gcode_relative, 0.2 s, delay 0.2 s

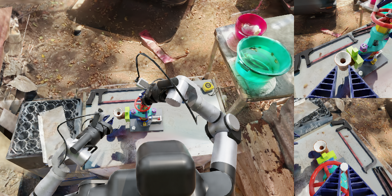R 479 36 302, 35 61 -71, 87 -50 0, 14. L 391 203 246, 75 -43 -50, -50 -87 0, 25. Camera 18 17 1204, 44 -1 -90, -6 -100 -2

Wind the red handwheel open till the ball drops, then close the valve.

T1 G91 G1 X0.1 Y-4.4 Z-0.3 A0.0 B0.0 C0.0 S7.6
T2 G91 G1 X0.0 Y0.0 Z0.0 A0.0 B0.0 C0.0 S24.8
